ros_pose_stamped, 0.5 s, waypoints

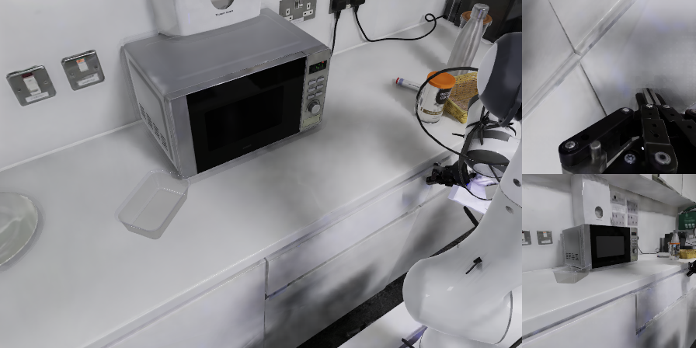R 357 -388 -80, 62 0 -79, 55 71 44, 0. Camera -54 444 741, 59 -38 -71, -53 -85 0
pose: {position: {x: 0.3566, y: -0.3882, z: -0.0799}, orientation: {x: 0.359, y: 0.875, z: 0.125, w: 0.301}}
gripper: {position: 0.0001}

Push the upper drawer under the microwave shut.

pose: {position: {x: 0.3704, y: -0.3908, z: -0.0769}, orientation: {x: 0.357, y: 0.872, z: 0.129, w: 0.309}}
gripper: {position: 0.0003}
